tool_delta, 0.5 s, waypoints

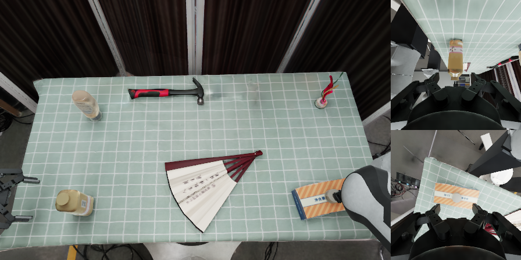R 415 732 136, 0 100 0, -92 0 -40, 85. L -425 727 112, 85 53 1, -2 1 100, 85. Camera 890, 0 92 39, 100 0 0

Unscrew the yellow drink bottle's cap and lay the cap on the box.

R499499500500500500500 L501501500500500500501
